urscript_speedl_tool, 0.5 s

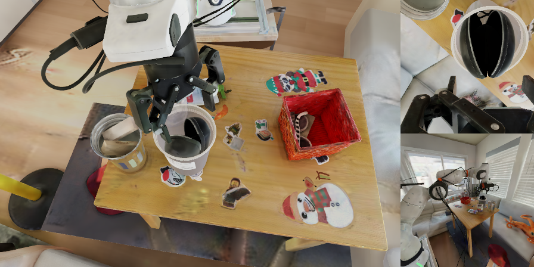R -21 366 206, 16 95 -26, 76 5 65, 88. Camera 557, -1 89 46, 100 1 0

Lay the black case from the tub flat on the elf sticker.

speedl(in_tool([0.013, 0.005, 0.053, -0.11, -0.01, -0.22]), a=5)
rq_move(0)
